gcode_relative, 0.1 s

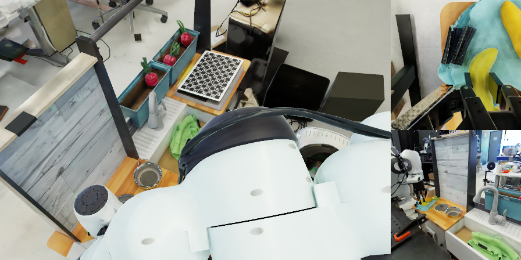R 511 227 46, 0 0 -100, 100 3 0, 23. Camera 223 340 915, 28 -54 -79, -89 -46 0

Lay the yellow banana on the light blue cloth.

G91 G1 X0.0 Y0.0 Z0.0 A0.0 B0.0 C0.0 S41.4
